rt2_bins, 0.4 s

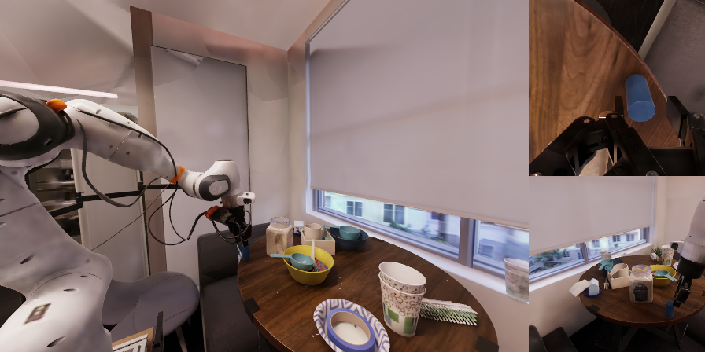R 422 196 82, 18 7 -98, -35 94 1, 44. Camera 216 -455 401, 43 90 -7, 90 -44 -2

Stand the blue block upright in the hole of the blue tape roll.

0 131 129 119 128 128 128 126
